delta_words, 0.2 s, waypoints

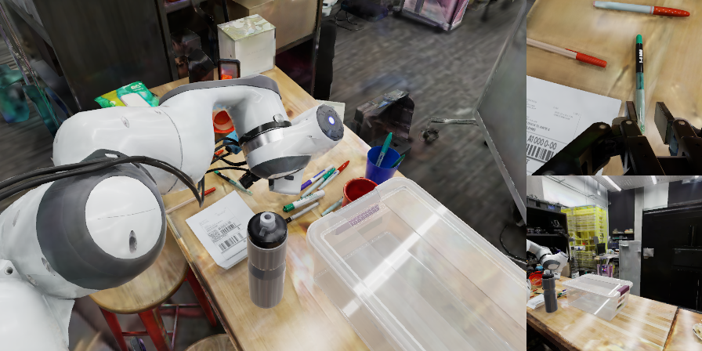R -41 708 652, -47 81 36, 62 2 78, 25. Camera 772, 0 73 68, 100 0 0

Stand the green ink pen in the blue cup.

R left 3 down 34 away 14 tipright 1 open 1
